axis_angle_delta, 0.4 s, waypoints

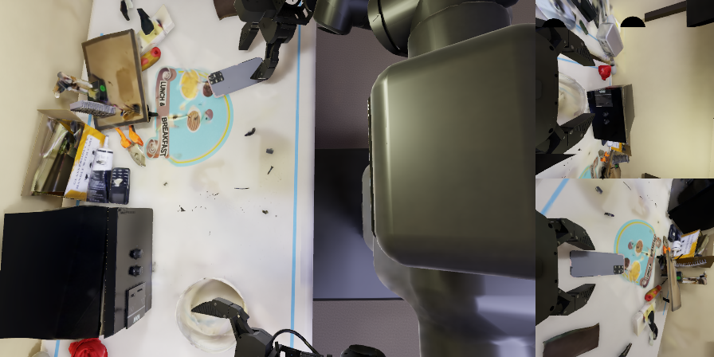R 260 -393 32, 47 19 -86, 36 -93 0, 83. L 374 242 140, 96 -12 -27, -12 -99 0, 108. Camera 209 43 788, 0 -17 -98, -100 0 0

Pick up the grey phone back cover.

right position: -0.5 0.7 -2.2; rotation: -0.07 0.39 0.92 0.8; gripper: 8.2
